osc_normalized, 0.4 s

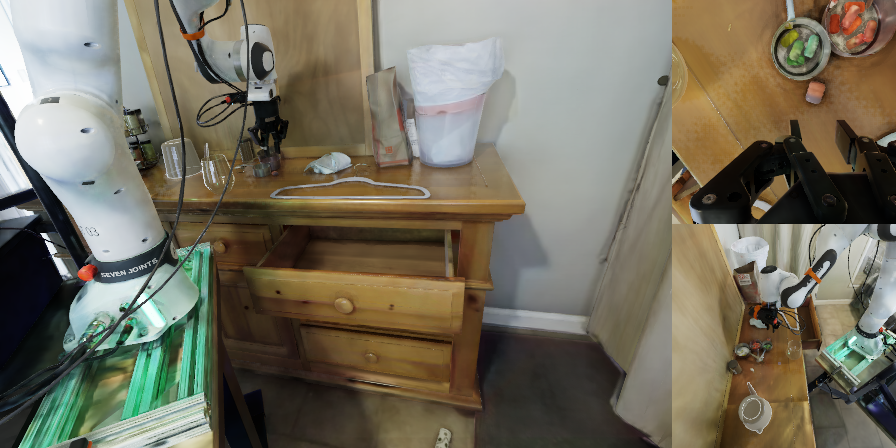R 319 473 86, -5 10 -99, 90 43 0, 36. Camera 208 -583 347, 24 85 -46, 94 -32 -11

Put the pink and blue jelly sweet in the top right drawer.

[-0.019, 0.038, -0.037, -0.011, -0.003, 0.005, 0.19]
